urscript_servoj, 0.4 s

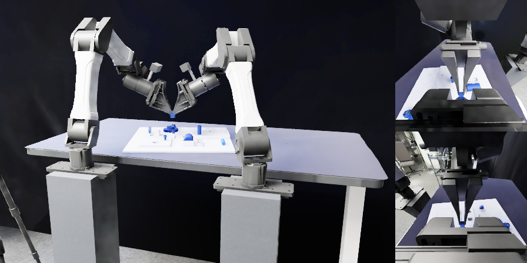R joints 27 125 106 -43 -57 -57, 383 85 116, -16 87 -47, 98 18 -1, 9. L joints 0 104 74 -37 63 65, 379 114 116, 17 -89 -42, -98 -19 0, 9. Camera -881 -338 343, 94 25 -22, 26 -97 0
servoj([0.4761, 2.1881, 1.8536, -0.7481, -1.0027, -0.9996]) # right
rq_move(224) # right
servoj([-0.0054, 1.8138, 1.2918, -0.6544, 1.1049, 1.1311]) # left
rq_move(223) # left

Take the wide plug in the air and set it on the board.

servoj([0.4759, 2.1883, 1.8505, -0.7429, -1.0093, -0.9925]) # right
rq_move(255) # right
rq_move(133) # left
